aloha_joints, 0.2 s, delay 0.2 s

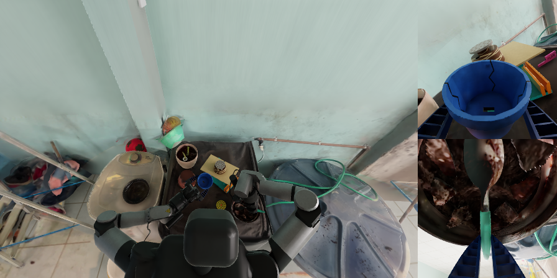R joints -110 -75 99 -120 -101 92 -98, 286 -301 76, -11 -36 -93, 96 -29 0, 13. L joints -44 68 -65 -133 -38 35 17, 420 13 138, 72 -69 -8, -66 -64 -41, 80. Camera -51 -15 1063, 67 0 -75, 2 -100 1
[-0.763, 1.182, -1.134, -2.327, -0.659, 0.611, 0.298, 0.78, -1.919, -1.312, 1.735, -2.089, -1.757, 1.612, -1.713, 0.12]

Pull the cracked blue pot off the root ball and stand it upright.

[-0.584, 1.197, -1.086, -2.322, -0.771, 0.495, 0.115, 0.38, -1.919, -1.312, 1.735, -2.089, -1.757, 1.612, -1.713, 0.00]
